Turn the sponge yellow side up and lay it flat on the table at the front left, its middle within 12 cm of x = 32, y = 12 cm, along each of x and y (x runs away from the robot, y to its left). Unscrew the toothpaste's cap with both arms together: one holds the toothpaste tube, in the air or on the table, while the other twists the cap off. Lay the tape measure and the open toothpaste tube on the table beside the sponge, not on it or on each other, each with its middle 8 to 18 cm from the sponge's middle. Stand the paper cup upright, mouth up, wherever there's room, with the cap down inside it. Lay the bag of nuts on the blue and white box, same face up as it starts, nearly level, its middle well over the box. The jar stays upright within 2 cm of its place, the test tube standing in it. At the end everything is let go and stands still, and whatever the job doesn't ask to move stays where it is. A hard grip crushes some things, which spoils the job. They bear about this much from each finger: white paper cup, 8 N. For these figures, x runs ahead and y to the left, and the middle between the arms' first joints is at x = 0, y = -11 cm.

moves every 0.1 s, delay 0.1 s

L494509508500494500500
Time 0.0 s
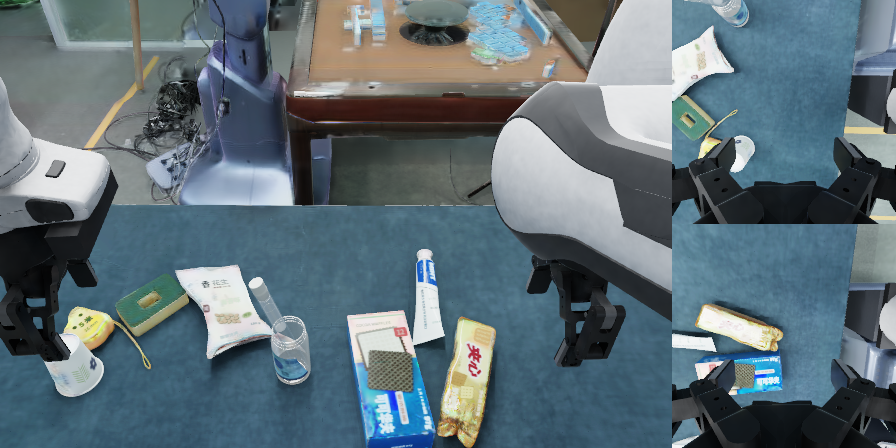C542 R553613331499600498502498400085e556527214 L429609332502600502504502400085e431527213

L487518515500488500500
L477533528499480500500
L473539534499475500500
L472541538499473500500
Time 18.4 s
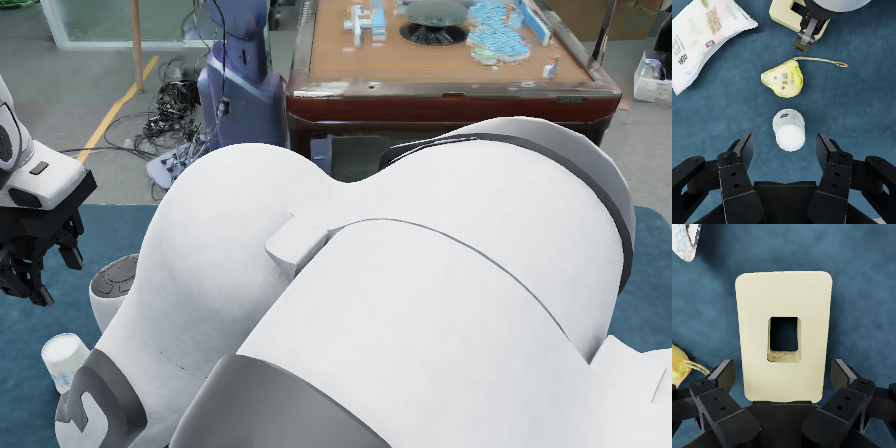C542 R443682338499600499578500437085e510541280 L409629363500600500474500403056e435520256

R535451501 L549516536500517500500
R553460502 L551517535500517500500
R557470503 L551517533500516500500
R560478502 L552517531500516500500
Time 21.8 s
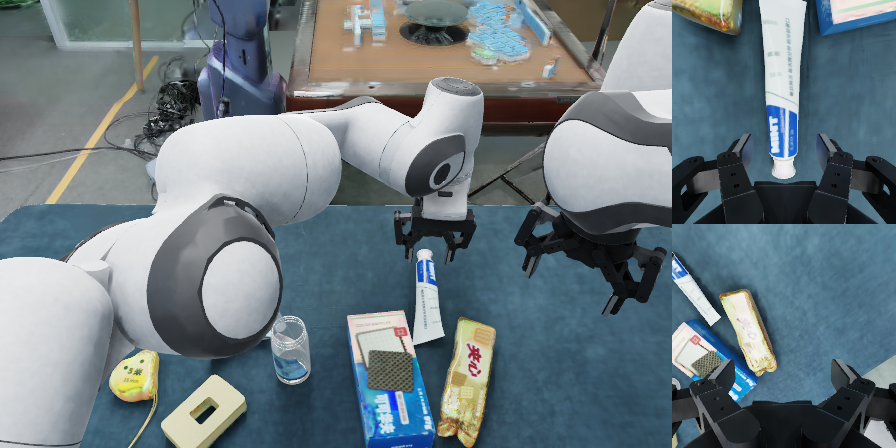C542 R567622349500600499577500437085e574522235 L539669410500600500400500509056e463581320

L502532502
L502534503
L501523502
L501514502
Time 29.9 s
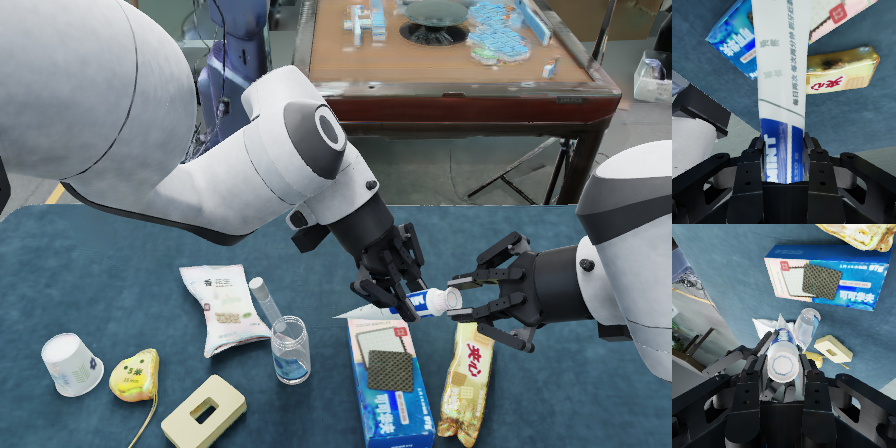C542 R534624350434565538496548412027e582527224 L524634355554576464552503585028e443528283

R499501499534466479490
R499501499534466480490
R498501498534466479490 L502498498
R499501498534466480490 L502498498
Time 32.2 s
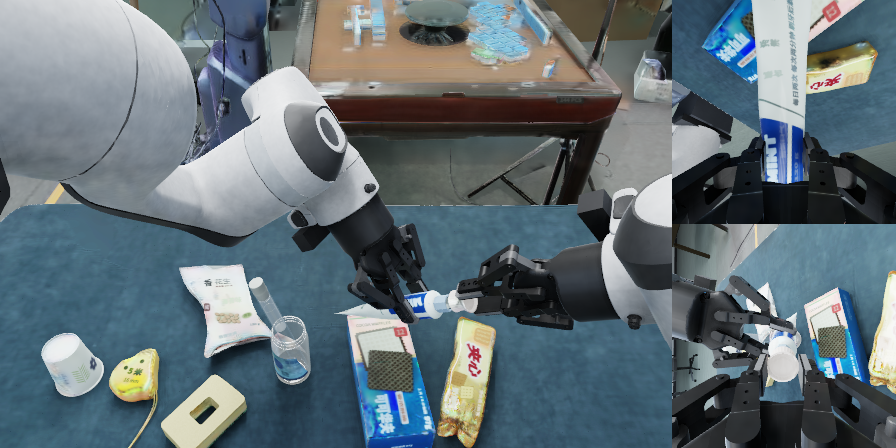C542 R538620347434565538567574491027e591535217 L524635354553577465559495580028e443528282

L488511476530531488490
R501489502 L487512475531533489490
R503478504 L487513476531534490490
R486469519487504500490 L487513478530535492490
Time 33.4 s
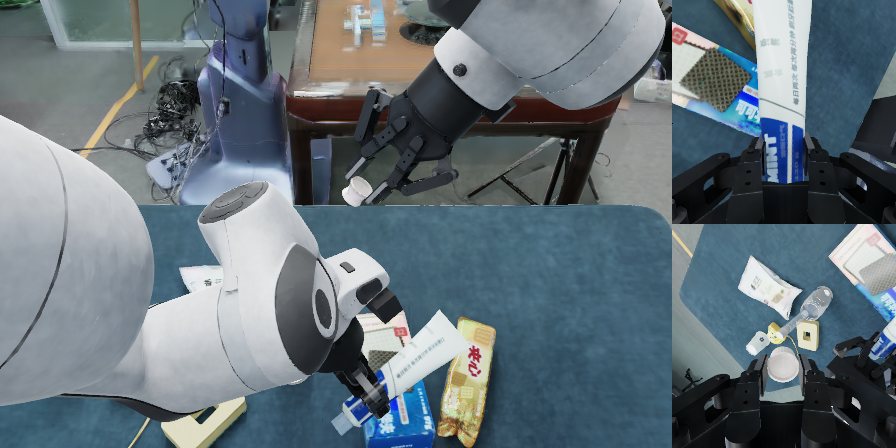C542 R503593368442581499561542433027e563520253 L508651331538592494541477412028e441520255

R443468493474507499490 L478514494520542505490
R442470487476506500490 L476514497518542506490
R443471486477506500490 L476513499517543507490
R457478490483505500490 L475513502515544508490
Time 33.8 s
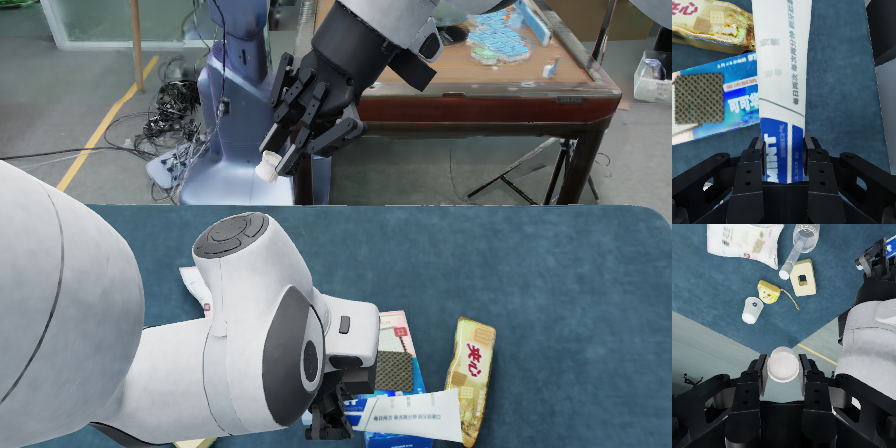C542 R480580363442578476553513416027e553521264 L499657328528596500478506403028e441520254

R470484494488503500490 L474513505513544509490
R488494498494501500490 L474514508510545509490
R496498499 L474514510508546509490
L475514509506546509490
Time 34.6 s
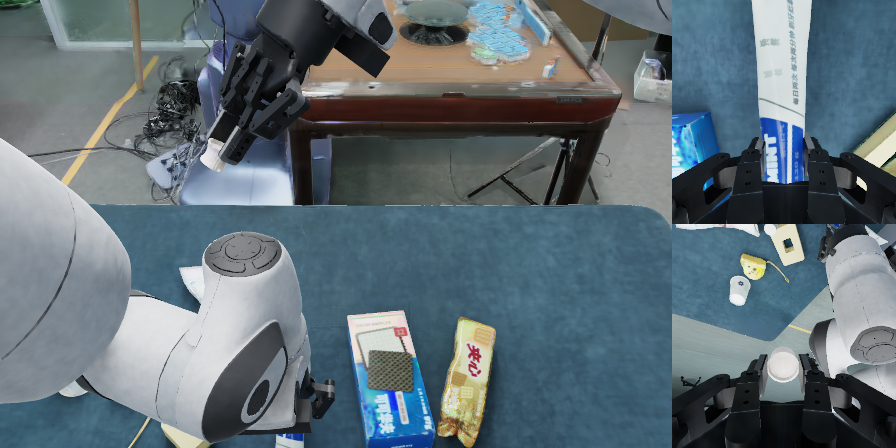C542 R470575360442575467549499413027e547522269 L481668332504600501400504509028e441522264

L480540508499513502490
L487538505500504500490
L496524503
L502504502
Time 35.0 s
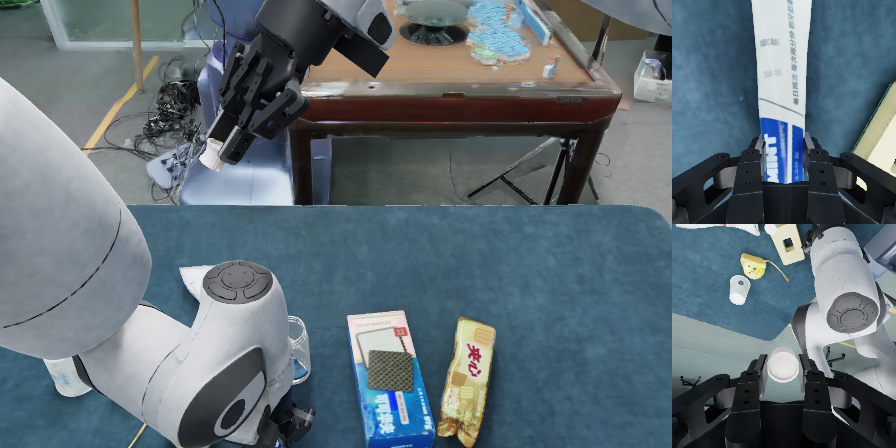C542 R470575361442574466549499413027e547522270 L474682334501600500404501528028e441526279

hold
hold
hold
hold
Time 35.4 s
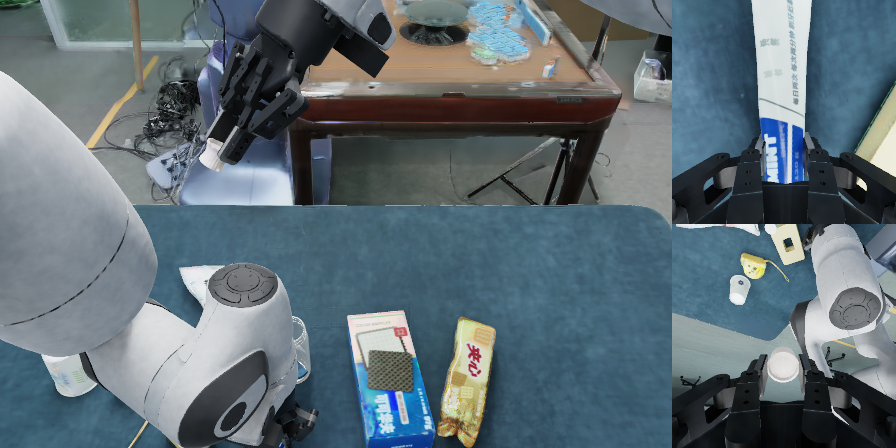C542 R469575361442574466550499413027e547522270 L475682334500600500404500528028e442527280

hold
L500500500500500500532
L500500500500500500532
L500500500500500500532
L500500500500500500523
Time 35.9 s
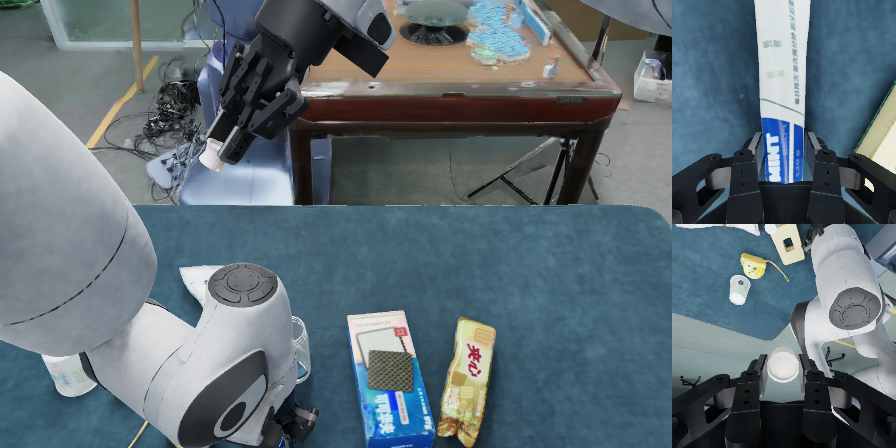C542 R469575361442574466550499413027e547522270 L475682334500600500404500528042e442526279

L500486500500499500514
L500472500500497500500
L485456505500493500500
L471453508500491500500
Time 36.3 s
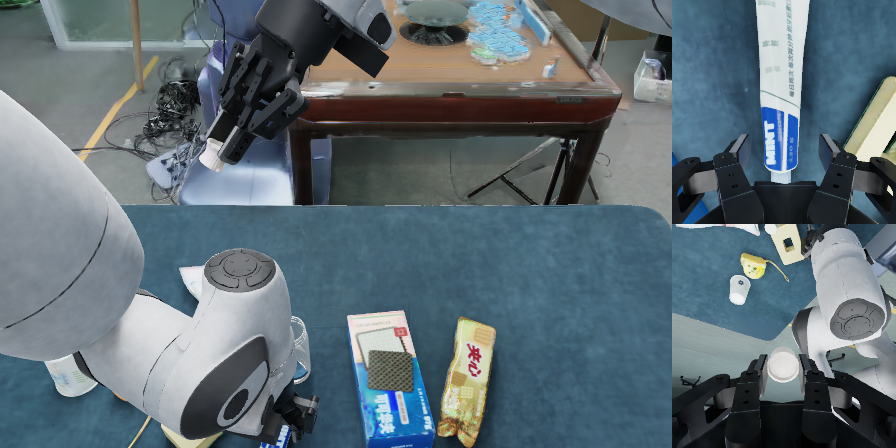C542 R469575361442574466550499413027e547522270 L474675335500600500403500524060e440524273

L453463515499490500500
L448473517499489500500
L445482519499489500500
L446482520500489500500
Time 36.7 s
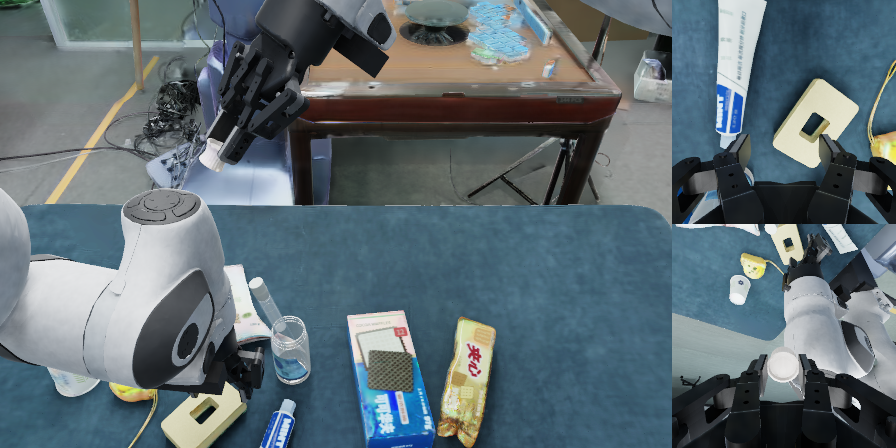C542 R469575361442574466550499413027e547522270 L455660341500600500400500508060e435520257

L445486520500490500500
L444490521500490500500
L442498521500490500500
L443502522500489500500
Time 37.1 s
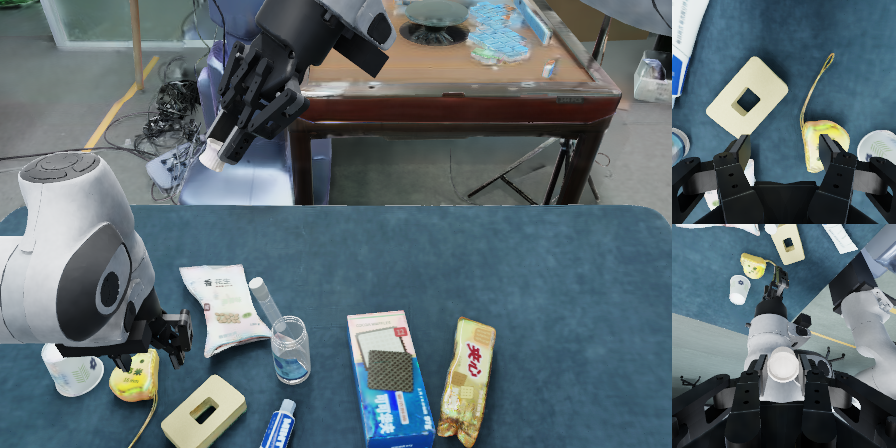C542 R469575361442574466550499413027e547522270 L431655349500600501400500492060e431520257

L444507522499489500500
L444509523499490500500
L444512523500490500500
L445513523500490500500
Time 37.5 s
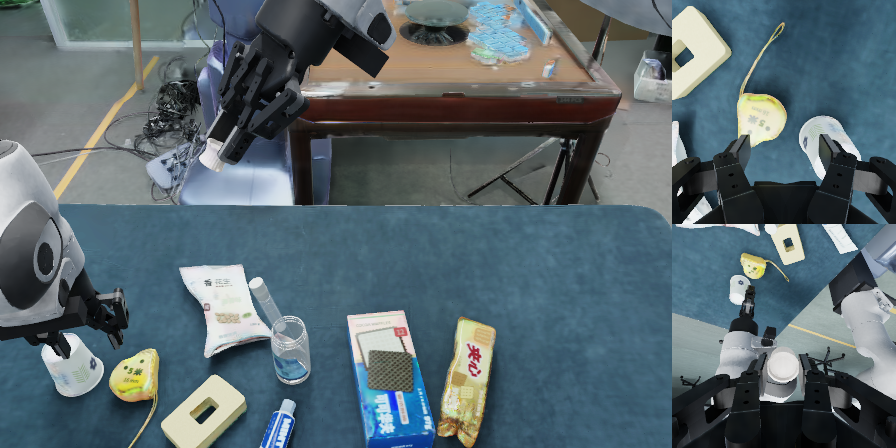C542 R469575361442574466550499413027e547522270 L406658357500600500403500475060e426522267

L460511517500493500500
L474508513500495500500
L492502506
L498500502
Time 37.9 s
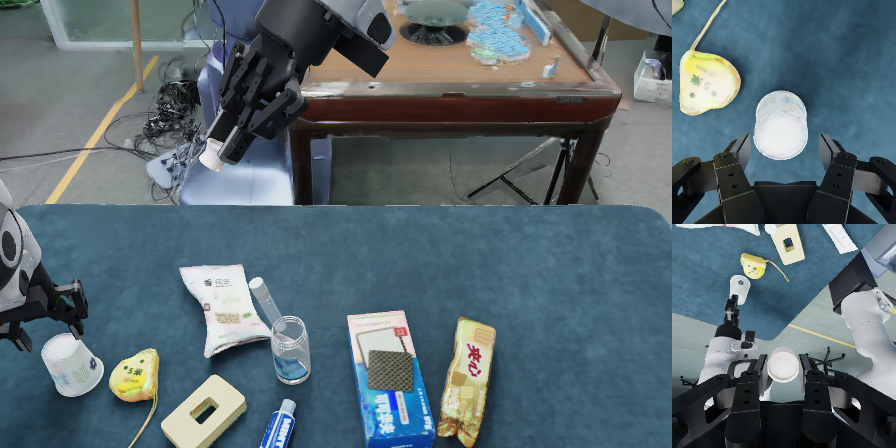C542 R469575361442574466550499413027e547522270 L391662362500600500406500466060e421525277

hold
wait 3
L502503500
L503505499
L503505500
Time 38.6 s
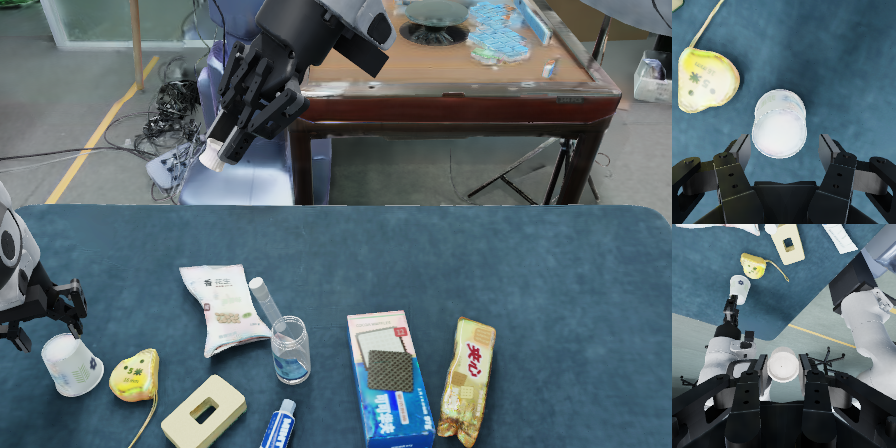C542 R469575361442574466550499413027e547522270 L391662362500600500406500466060e421525277

L503506500
L503506500
L502506500
L501506500
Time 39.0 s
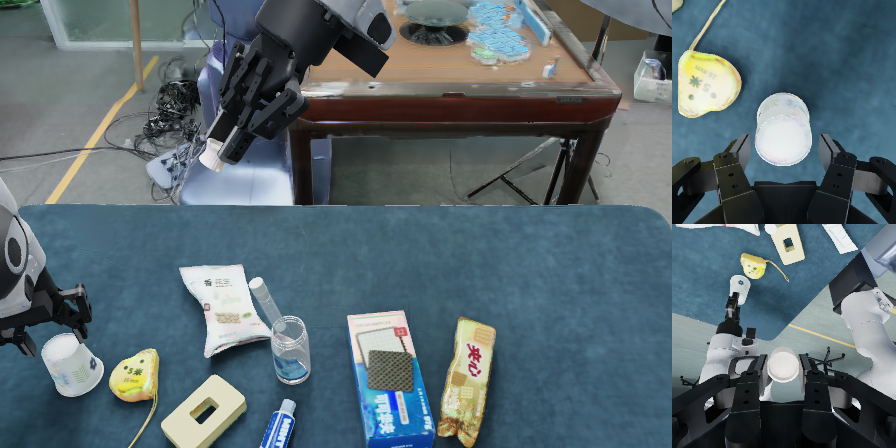C542 R469575361442574466550499413027e547522270 L392664362500600500406500466060e421526278

L500506501
L500507501
L500508501
L500508501
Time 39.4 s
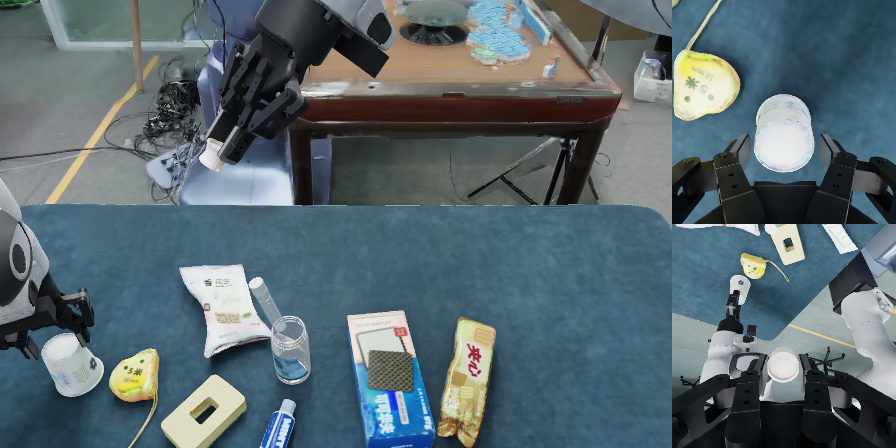C542 R469575361442574466550499413027e547522270 L392666362500600500406500466060e421526280

L500507501
L500507501
L500507501
L500508501
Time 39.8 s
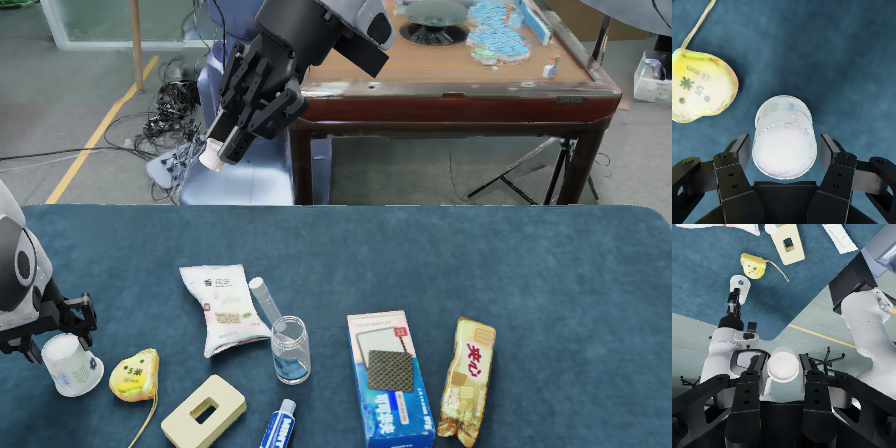C542 R469575361442574466550499413027e547522270 L392669362500600500406500465060e421527282

L500508501
L499508501
L499507501
L499506501
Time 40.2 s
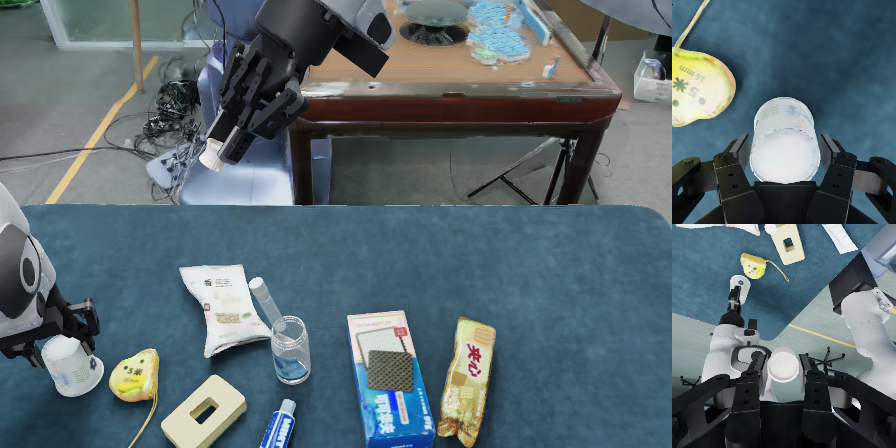C542 R469575361442574466550499413027e547522270 L392672362500600500406500465060e420528284

L500505502
L500505502
L500506501
L499506501
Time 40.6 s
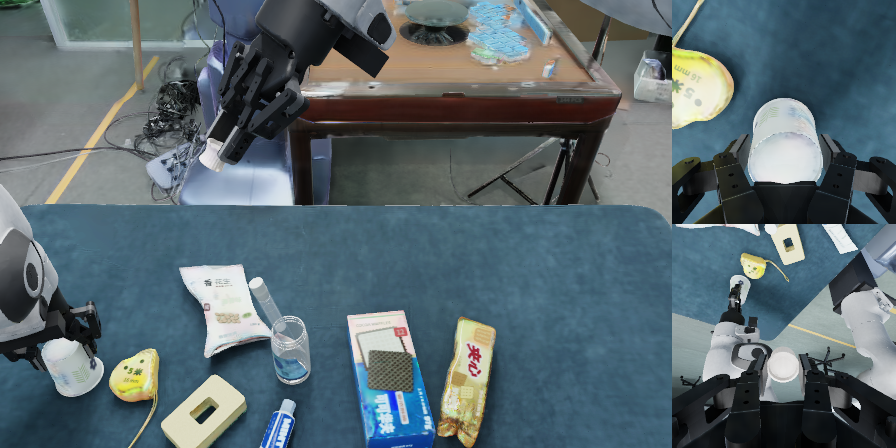C542 R469575361442574466550499413027e547522270 L392674362500600500406500466060e420529285

L499506501
L499506501
L500506502
L500506502
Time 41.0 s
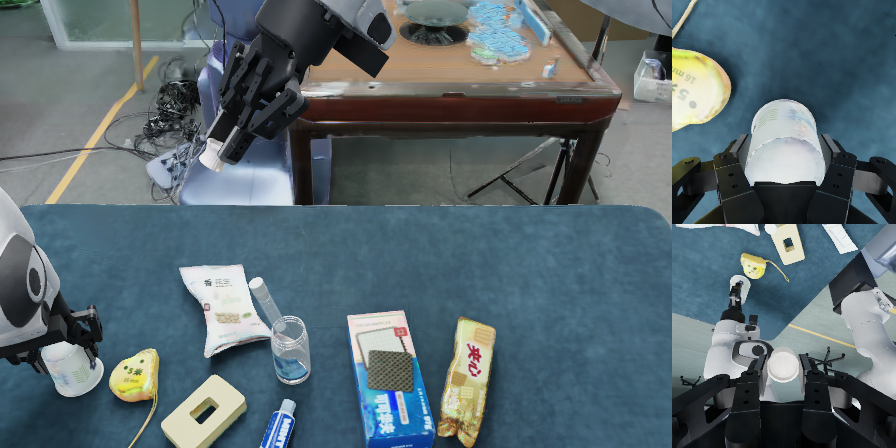C542 R469575361442574466550499413027e547522270 L392676362500600500406500466060e419530287

L500507502
L500500500
L500500500
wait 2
R500500511500506500490 L500485500497499500500
R501500522500511500490 L500470499494498499500
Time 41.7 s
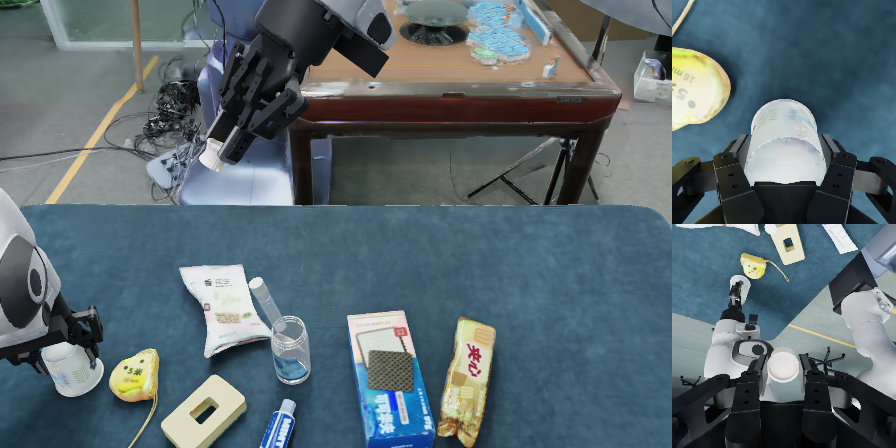C542 R469575361442574467548499412027e547522270 L392676362500600500406500465060e420530286

R502500537501517500490 L508451498489496498500
R502500545500521500490 L516446496486495498500
R501500550501523500490 L521459495478492498500
R502501547500523500490 L520473496472490497500
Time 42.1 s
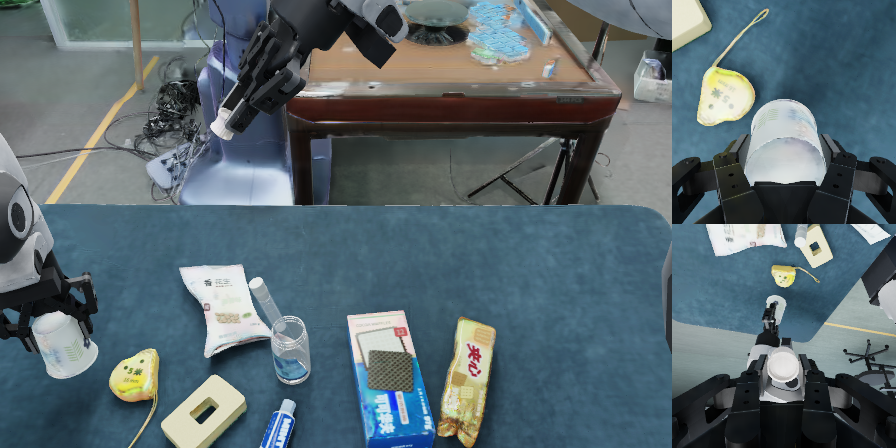C542 R470575377435575484524500403027e546523272 L397657360504598483409497459060e422526279

R501500531500515500490 L514486499476492497500
R500499515500507500490 L512489503483494497500
R499499504 L507492499492496499500
R500499502 L501496500497499500500
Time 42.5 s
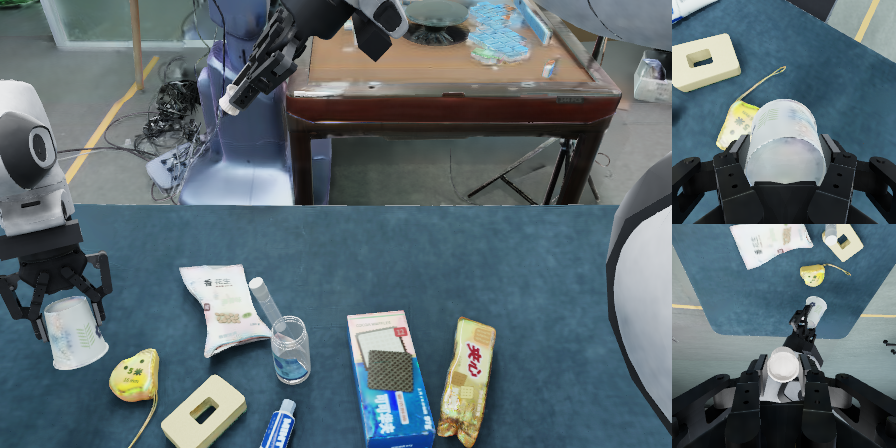C542 R470575388433575496505499400027e544524275 L404650359512589456413488452060e422530288

L498502502
L499502500
hold
hold
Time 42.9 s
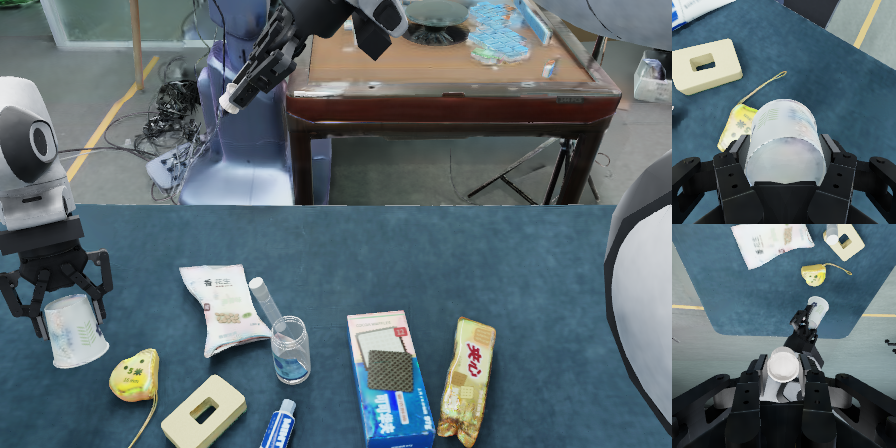C542 R470575388433575496505499400027e544524275 L404650359512588455413488452060e422531289

R500500504500502500490 L504496499494497499500
R501500508500504500490 L511491497488495498500
R500500507 L522481497479492496500
R500500503 L529476498473490496500
L531473498470489495500
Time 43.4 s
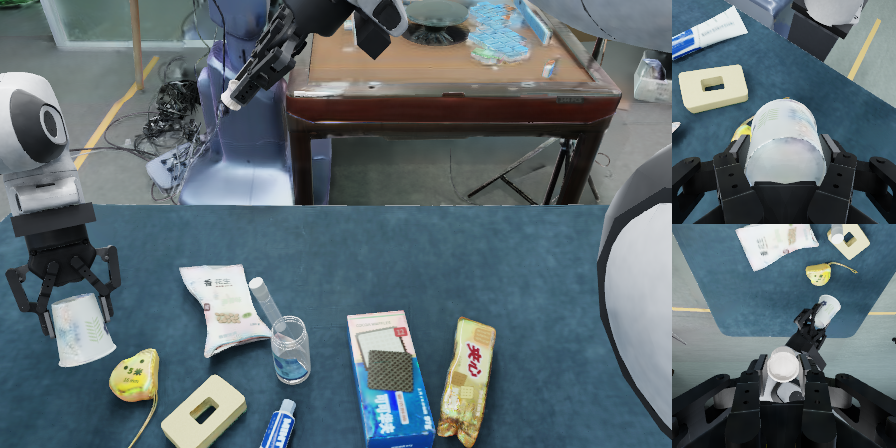C542 R470575390434575499501500400027e544524275 L410645357520576438417480448060e421536296

L528475501471489495500
L527474503472489495500
L527472506472489495500
L527472510471488495500
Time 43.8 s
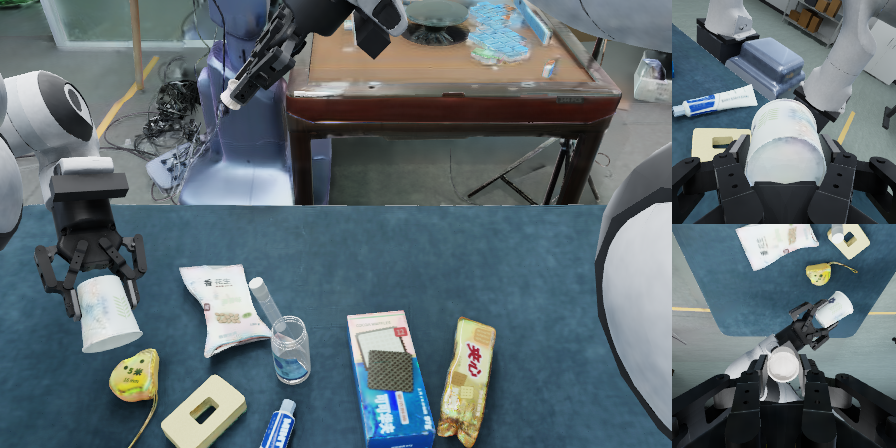C542 R470575391433575499501500400027e544525275 L422635356536543417424463447060e418552311

L526472512471488495500
L522474515472488494500
L521474516472489495500
L520474518471489495500
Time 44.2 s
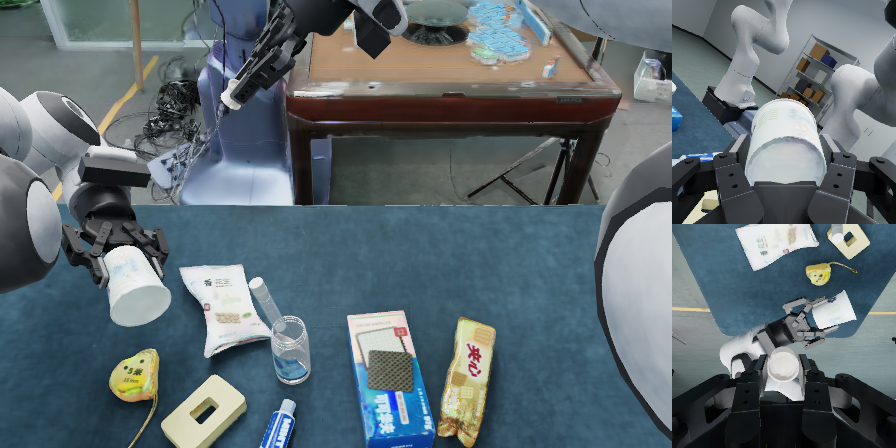C542 R470575391433575499501499400027e544525275 L432624360553503415428448454060e414570321

L520475520471489495500
L519475522472488495500
L518474523472488495500
L517472524471488495500
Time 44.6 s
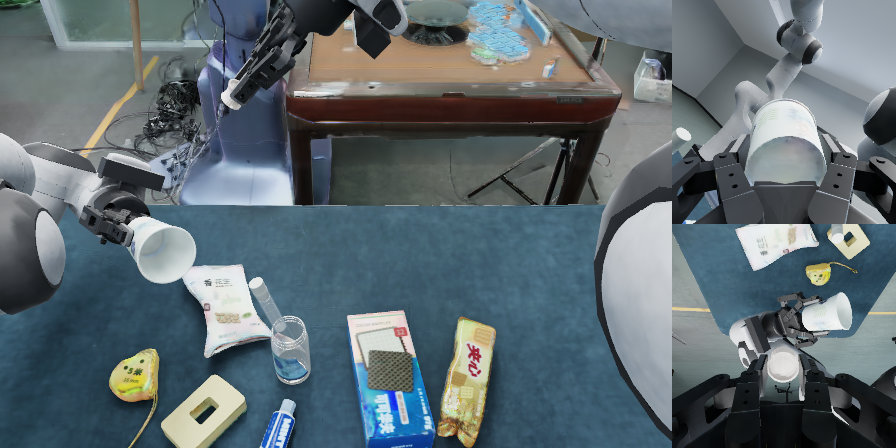C542 R470575391433575499501499400027e544525275 L440615368564466431430436467060e409579323

L517472526470488495500
L517473528470488496500
L516472528471488495500
L516472528471488495500
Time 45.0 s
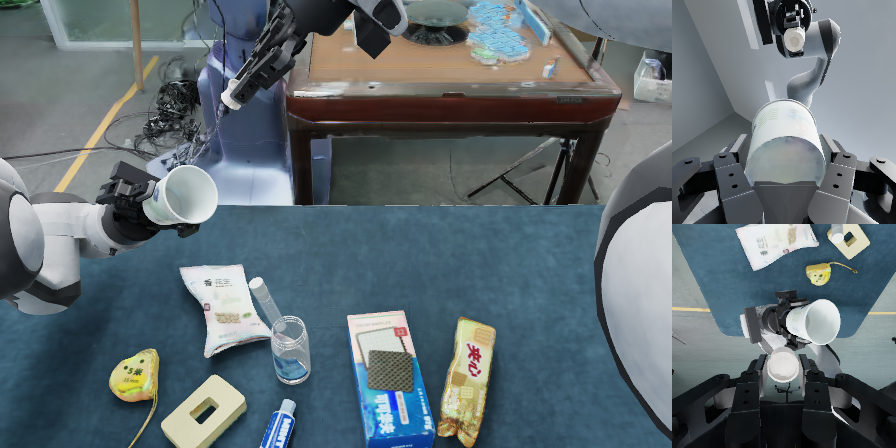C542 R470575391433575499501499400027e544525275 L447605379569438463429431484060e408572321

L516473528471489495500
L512479521478491496500
L507485514485494497500
L502493506493497499500
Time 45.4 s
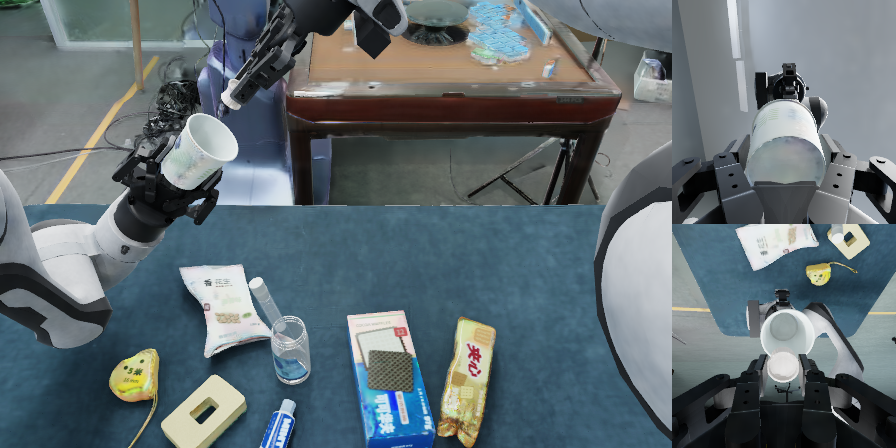C542 R470575391433575499501499400027e544525275 L452596389567426497426433498060e409560315

L499497503
hold
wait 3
R493508500
R487515501
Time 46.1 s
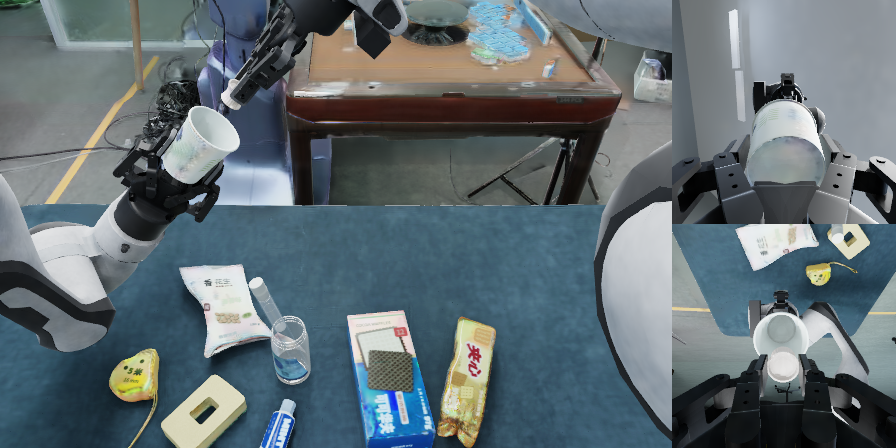C542 R470575390433575498502499400027e543525276 L452595390567425501425433500060e409558314

R479524501
R477526501
R483518500
R491511501
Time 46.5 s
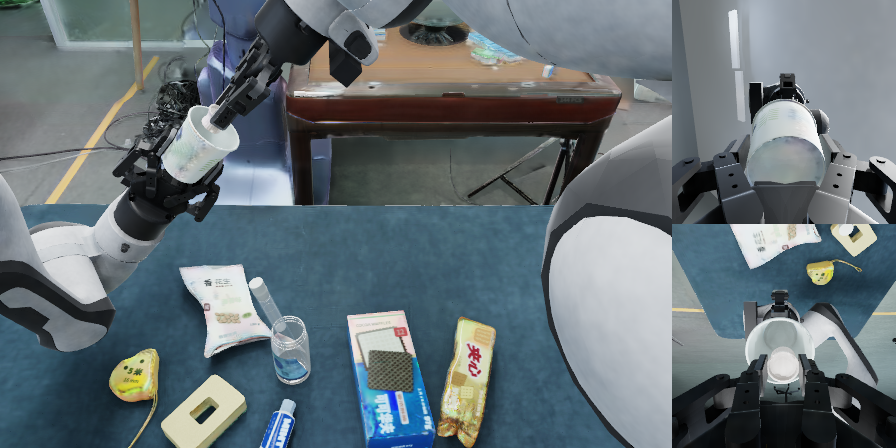C542 R462584390434575498502499400027e540526277 L452595390567425501425433500060e409558314

R498502501
hold
hold
hold
R500500500501500500540
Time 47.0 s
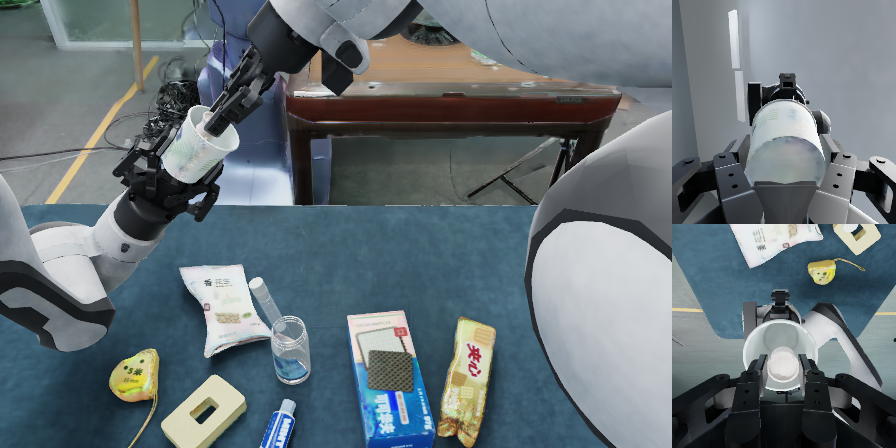C542 R461586391433575498502499400027e539526278 L452595390567425501425433500060e409558314

R500501500501500500540
R500500499500500500540
R500499499500500500540
R500498499500500507539
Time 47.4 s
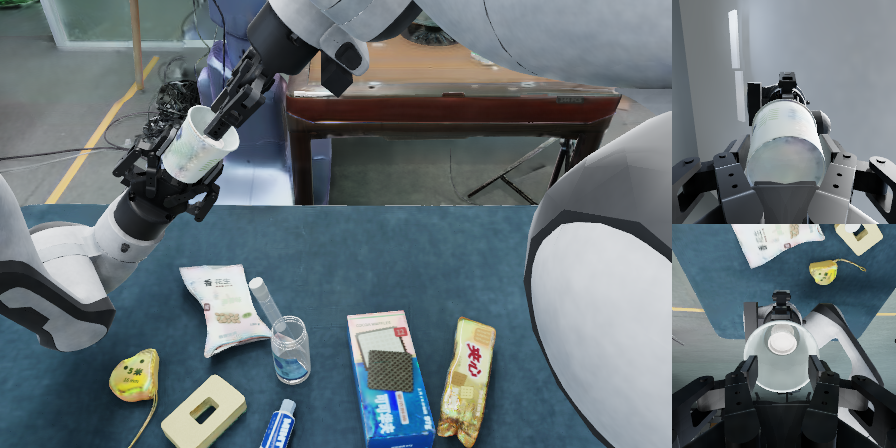C542 R461586391433575499502500400051e539526278 L452595390567425501425433500060e409558314

R499499499500500513530
R501501500500500522521
R500500501501500526512
R497502500501500529500
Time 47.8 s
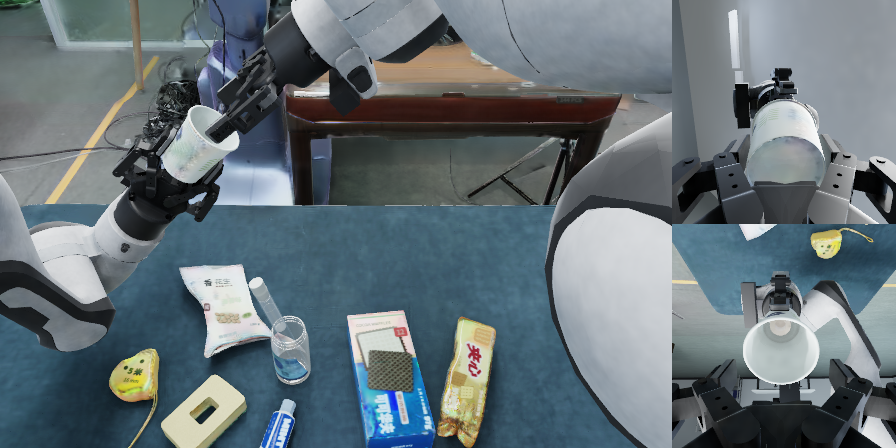C542 R460585391418558499501499400084e541526278 L452595390567425501425433500060e409558314

R495506500501500528500
R486517500501500529500
R481524501501500530500
R480528501501500528500
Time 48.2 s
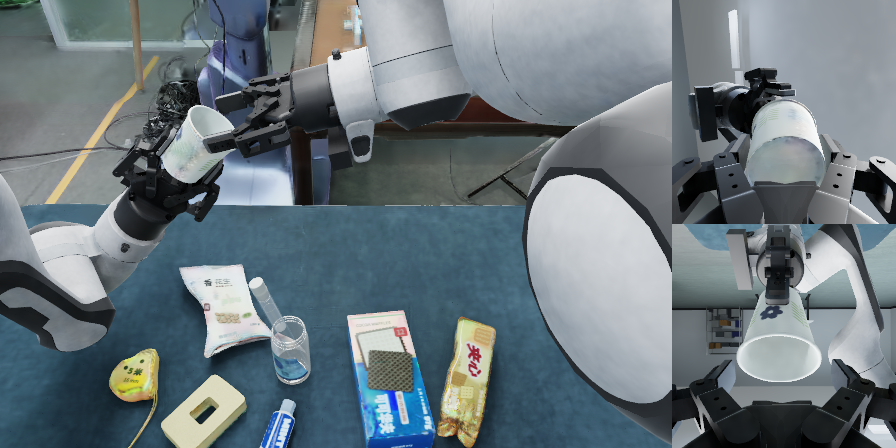C542 R457589390402519499501500400085e540529283 L452595390567425501425433500060e409558314

R482525502501500525500
R488515502500500516500
R491510502500500508500
R496501502
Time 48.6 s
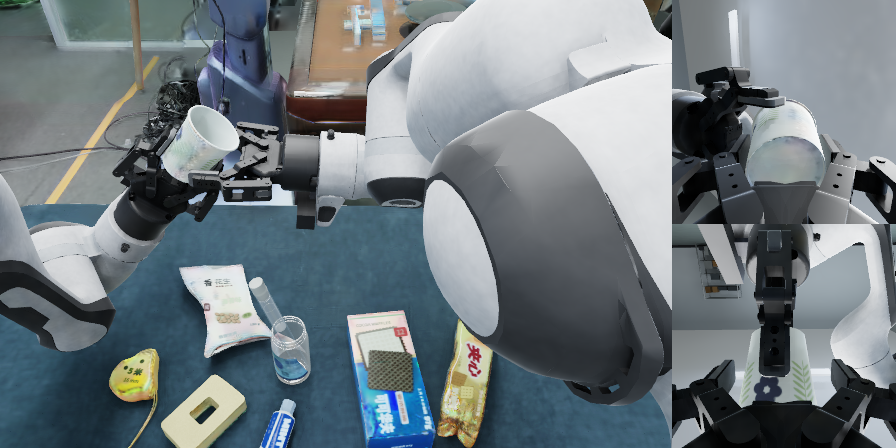C542 R450599390401489499501499400085e535536294 L452595390567425501425433500060e409558314

R499499501
hold
hold
hold
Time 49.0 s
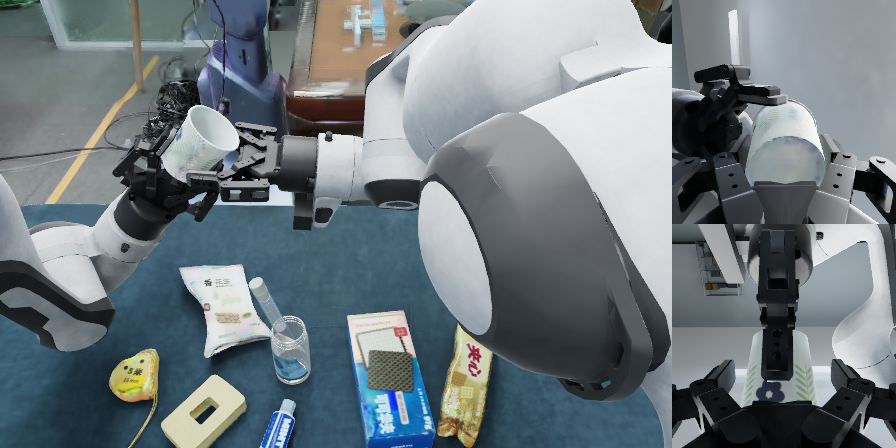C542 R450599390401488499501499400085e534537295 L452595390567425501425433500060e409558314

hold
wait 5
R500500500500499500480
R500500500500500500480
R500500500500500500484
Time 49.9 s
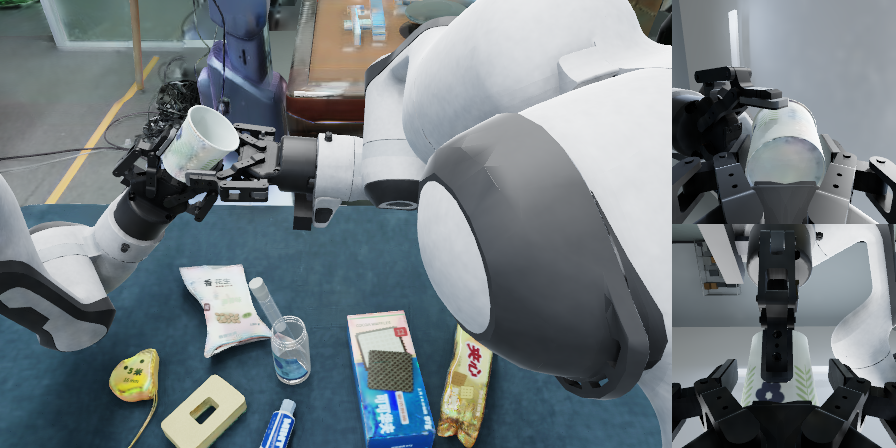C542 R450599390401488498502500400076e534537295 L452595390567425501425433500060e409558314

R500499500500500500493 L500500499
R500499500
R500499500 L500500500
R503497499
R505494499 L500500500
R508491499
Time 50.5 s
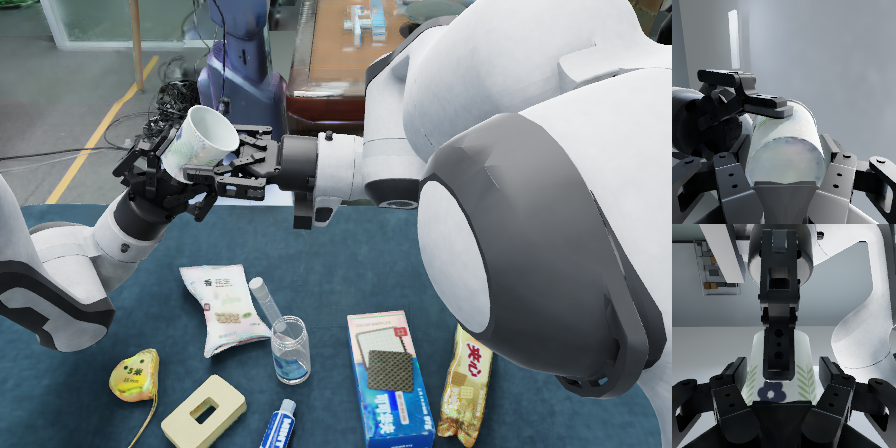C542 R450598391401488499501500400064e535537295 L452595390567425501425433500060e409558314

R509491499
R509491499
R509491499
R511488499
